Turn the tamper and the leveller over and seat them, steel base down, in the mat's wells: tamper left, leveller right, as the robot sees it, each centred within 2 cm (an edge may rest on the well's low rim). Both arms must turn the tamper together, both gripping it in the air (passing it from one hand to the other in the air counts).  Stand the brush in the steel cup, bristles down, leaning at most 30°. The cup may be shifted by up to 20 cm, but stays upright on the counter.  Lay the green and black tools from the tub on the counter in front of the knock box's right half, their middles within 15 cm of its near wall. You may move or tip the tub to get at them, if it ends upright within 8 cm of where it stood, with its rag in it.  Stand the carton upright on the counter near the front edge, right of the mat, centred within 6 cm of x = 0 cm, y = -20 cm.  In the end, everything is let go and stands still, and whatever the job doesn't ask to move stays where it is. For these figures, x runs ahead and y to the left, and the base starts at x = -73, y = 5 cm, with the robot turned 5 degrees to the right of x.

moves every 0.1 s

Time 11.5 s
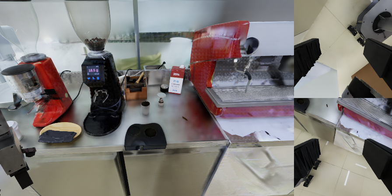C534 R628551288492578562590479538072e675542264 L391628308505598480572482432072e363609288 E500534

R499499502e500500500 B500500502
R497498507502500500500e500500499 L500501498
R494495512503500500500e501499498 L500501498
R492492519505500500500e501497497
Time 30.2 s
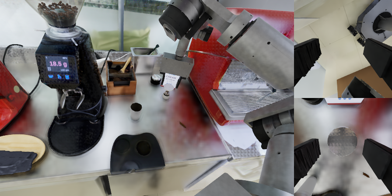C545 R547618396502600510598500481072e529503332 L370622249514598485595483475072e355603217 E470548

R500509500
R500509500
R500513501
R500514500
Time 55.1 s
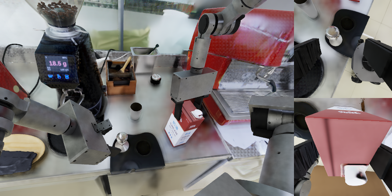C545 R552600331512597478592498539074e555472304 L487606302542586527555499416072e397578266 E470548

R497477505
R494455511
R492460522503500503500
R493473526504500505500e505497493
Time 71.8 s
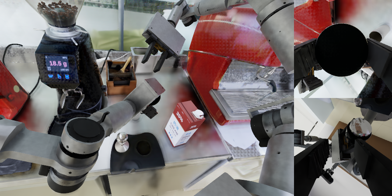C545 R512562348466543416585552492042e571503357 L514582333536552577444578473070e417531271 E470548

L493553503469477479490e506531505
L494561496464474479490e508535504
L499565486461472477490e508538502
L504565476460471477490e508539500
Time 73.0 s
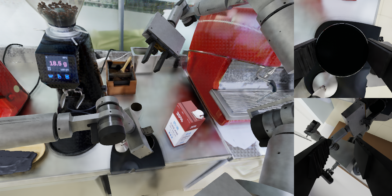C545 R512562348466543416585552492042e571503357 L517630315540590517539500408070e423561271 E470548

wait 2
L500506500
L500512500499501500490
L499509500
L500509500
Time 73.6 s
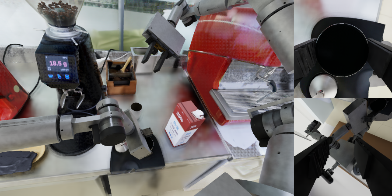C545 R512562348466543416585552492042e571503357 L517634315540590516539499408070e423562271 E470548

L500511500e501498500
L500508500e501496501
hold
L499501500500500501514
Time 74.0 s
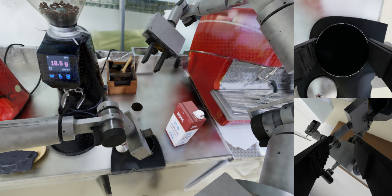C545 R512562348466543416585552492042e571503357 L518635315541590516538499408070e424562271 E470548

hold
hold
hold
hold
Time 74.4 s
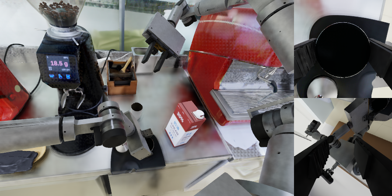C545 R512562348466543416585552492042e571503357 L518635315540590516538499408072e423561271 E470548

hold
hold
L491478496
L481456492
L473455488
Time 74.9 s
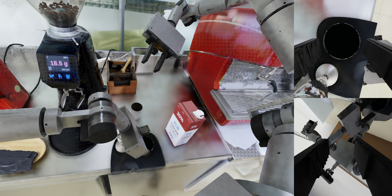C545 R512562348466543416585552492042e571503357 L512625312540590516538499408072e417556272 E470548

L468461483
L466463481
L467463481
L468463482
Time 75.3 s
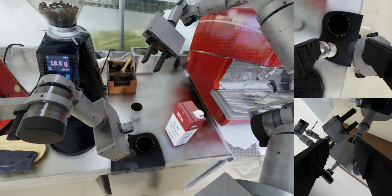C545 R512562348466543416585552492042e571503357 L498609303540590516538499408072e400548273 E470548

L467463480
L466463480
L467463480
L482478490
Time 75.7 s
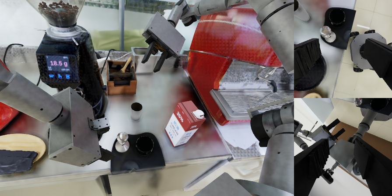C545 R512562348466543416585552492042e571503357 L484594295540590516538499408072e387541270 E470548

L497494499
hold
hold
R498505504503501500500e499499499
R494520516509504499500e495498498
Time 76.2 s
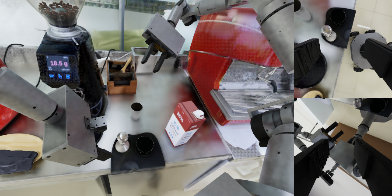C545 R511565350465546419585551493042e571503357 L484593295540590516538500408072e386540270 E470548

R491536532516508499500e491497497
R493545547522510498500e488496496
R499547559526509496500e486497495
R504544565528508495500e485497495
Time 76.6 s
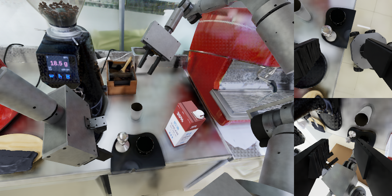C545 R509584373458572445587550499042e566501355 L484593295540590516538500408072e386540270 E470548

R510536564526506494500e485497494
R511523552521503495500e488499496
R508512531513501497500e493499497
R503503511505500499500e497499499
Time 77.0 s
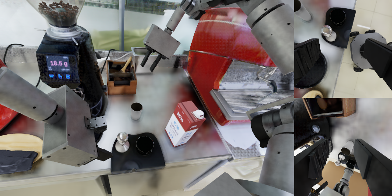C545 R512593392461586469590544508041e562500353 L484593295540590516538500408072e386540270 E470548

R501501502
hold
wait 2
R502504509503501499500e498501500
R509513532511503496500e495504501
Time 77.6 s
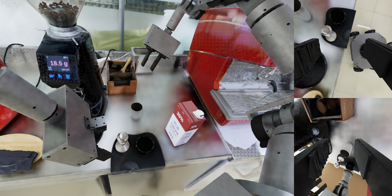C545 R514594396462589474590542509041e561501353 L484593295540590516538500408072e386540270 E470548

R519521560520503492500e492508503
R527522582528503489500e490512505
R533515591531502487500e488512504
R534503591532500486500e488514504
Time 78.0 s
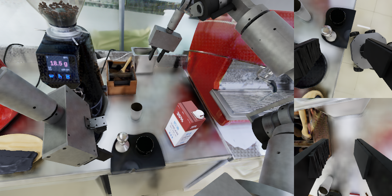C545 R526601433477596516596520519041e557505355 L484593295540590516538500408072e386540269 E470548

R531495581529498486500e489512503
R522490562523497489500e491511503
R512492535513498493500e495506501
R504497513505499497500e498503501
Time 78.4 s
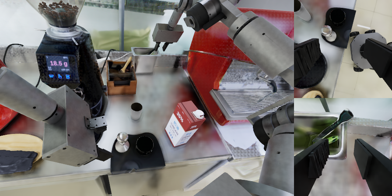C545 R533597455489590543597500525041e553509356 L484593295540590516538500408072e386540269 E470548

R501500502
hold
hold
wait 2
R500505503
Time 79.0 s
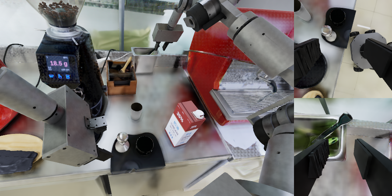C545 R533598456489589543597499525041e553510356 L484593295540590516538500408072e386540269 E470548

R500511505500501500500
R501514505499502500500
R500514505
R501510504500501500500
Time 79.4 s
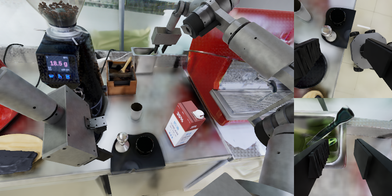C545 R533603458490590543597499524041e553514359 L484593295540590516538500408072e386540269 E470548

R501510503
R499512505
R499513506
R499513506
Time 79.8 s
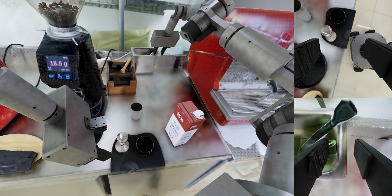C545 R533608460490590543597499524041e553519360 L484593295540590516538500408072e386540269 E470548

R500508503
R501503500
R501500500500500500460
R500500500500500500460
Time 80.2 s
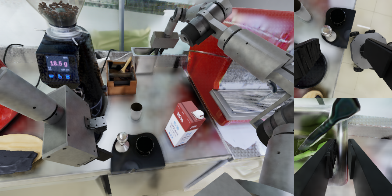C545 R532609460490590543597500523017e553520361 L484593295540590516538500408072e386540269 E470548

R500500500500500500484
R500500500500500500484
R500500500500500500484
R502500494500505500490
R504500488500510500490
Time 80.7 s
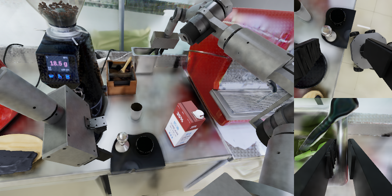C545 R533609459492590543598501517017e551519360 L484593295540590516538500408072e386540269 E470548

R503499487500511500490
R502498488500511500490
R502499487500511500490
R502499487500511500490
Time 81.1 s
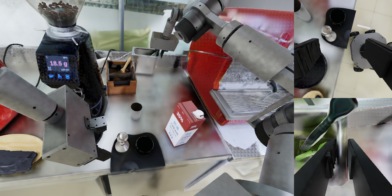C545 R534609453499590544600501500017e545515354 L484593295540590516538500408072e386540269 E470548

R502500487500511500490
R502500487500511500490
R502499488500510500490
R501500488500511500490
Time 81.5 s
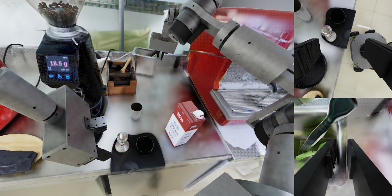C545 R535608448506590544598502483016e538514350 L484593295540590516538500408072e386540269 E470548

R500500487500512499490
R500500488500510499490
R500500488500510500490
R501500486500512500490
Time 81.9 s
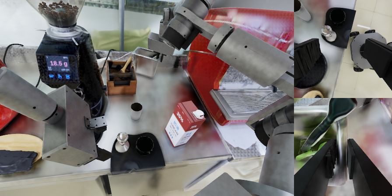C545 R535608443514590542594502465016e532515345 L484593295540590516538500408072e386540269 E470548

R500500488500510499490
R499500489500510499490
R500500487500512500490
R500500489500510500490
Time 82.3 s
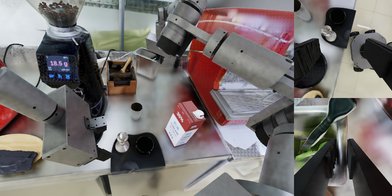C545 R535608437521590539586502450016e527517341 L484593295540590516538500408072e386540269 E470548

R499501488500511499490
R498500487500513499490
R498500491500509500490
R498501490500510500490
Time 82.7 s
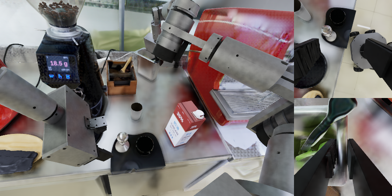C545 R534608433527590535577501436016e524520339 L484593295540590516538500408072e386540269 E470548

R498500487500514500490
R498500491500510499490e501500501
R499500498e504497503
hold
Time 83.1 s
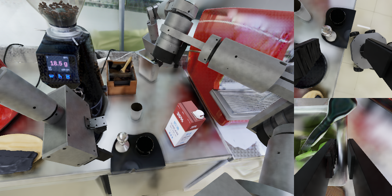C545 R534608430532589532569501428016e524521339 L484593295540590516538500408072e386540269 E470548

R500501499500500500521
R500500499500500500521
R501500500500500500509
hold
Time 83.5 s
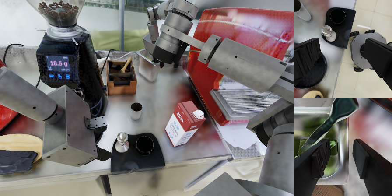C545 R534608429532590531569501428037e524520339 L484593295540590516538500408072e386540269 E470548

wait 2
R495485495
R489470490
R495475495497492500500
R504487500494484499500
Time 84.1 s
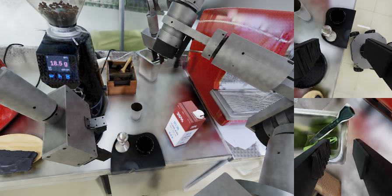C545 R532600427530590531575497434037e524515336 L484593295540590516538500408072e386540269 E470548

R508491500494483498500
R507491501494484498500
R507491501493484498500e517484507
R508492501493483498500e518484507
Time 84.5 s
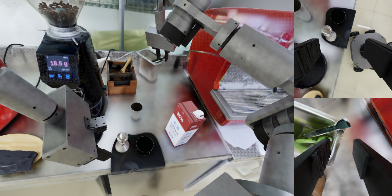C545 R536597427527592528589488456037e530509338 L484593295540590516538500408072e386540269 E470548

R507492501494483499500
R508491501494483499500
R508491500493483498500
R508492501493484498500
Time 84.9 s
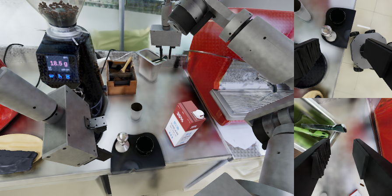C545 R540593427522594525597481483037e536504341 L484593295540590516538500408072e386540269 E470548

R508492501494484498500
R508491501494483498500
R504495501497490499500
R501499501
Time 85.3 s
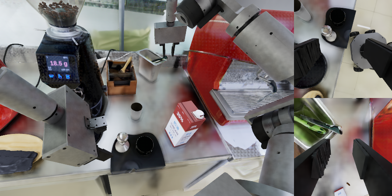C545 R542591427520595522598479502037e541502343 L484593295540590516538500408072e386540269 E470548

hold
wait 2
Re502500501
R500500501498496500500e503500502
R500500501497492500500e503501504
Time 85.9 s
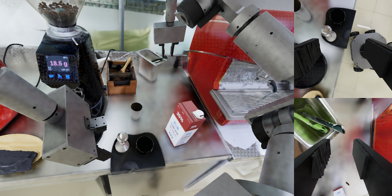C545 R541591427519596521597479508037e542502344 L484593295540590516538500408072e386540269 E470548

R501501502497489500500e505500504
R501501502496486499500e507500505
R501501503496483499500e508501506
R500501504496481500500e508501506
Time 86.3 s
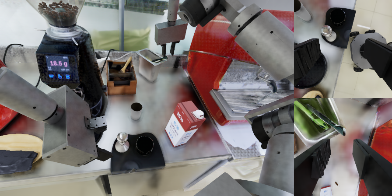C545 R542591428516597520592479532037e544502346 L484593295540590516538500408072e386540269 E470548

R500501503495479500500e509501507
R500500503495478500500e510502508
R501500504496477500500e511501508
R502500505497477500500e511501507
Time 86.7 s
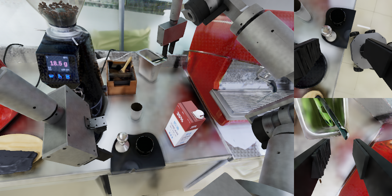C545 R542591430509598518575481563037e548502349 L484593295540590516538500408072e386540269 E470548

R501499504497478500500e510502507
R501499504497479500500e510502507
R501499504497480500500e510502507
R502499504498482501500e509502506
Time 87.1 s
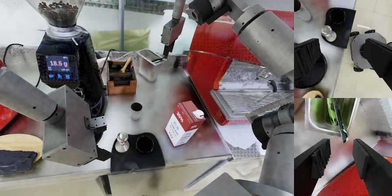C545 R542591431504599515551485585037e552503352 L484593295540590516538500408072e386540269 E470548

R501499503499485501500e507500504
R501499502499487500500e506500503
R501499502500491500500e505500502
R502500501500495500500e503500501
